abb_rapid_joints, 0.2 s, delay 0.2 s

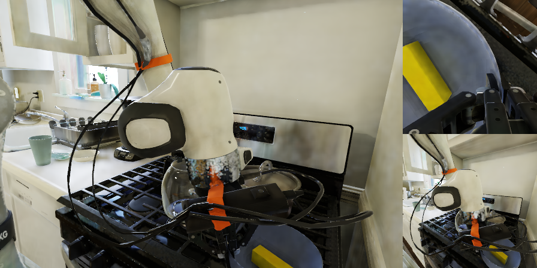R joints 2 5 -50 -161 24 176 -107, 249 -343 77, 12 -18 -98, -58 78 -21, 6. Camera -78 -452 390, 85 47 -22, 49 -87 4
MoveAbsJ [2.4,4.9,-50.3,-160.7,23.6,176.3,-106.9], vmax, fine, tool0;
g_MoveTo 5.8;

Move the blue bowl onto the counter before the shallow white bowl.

MoveAbsJ [10.0,-3.9,-67.6,-161.4,-6.9,171.4,-80.5], vmax, fine, tool0;
g_MoveTo 0.3;
